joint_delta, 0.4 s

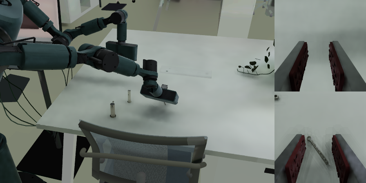R joints 10 109 76 15 -116 -26 106, 651 -33 21, 49 53 -70, 74 -68 0, 25. L joints -159 -109 114 -69 -11 114 94, 507 195 80, -8 -11 -99, -79 62 -1, 19. Camera 181 -1015 754, 27 80 -54, 95 -32 0

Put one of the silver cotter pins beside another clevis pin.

R480498490473490500516475 L502498500500501502497501
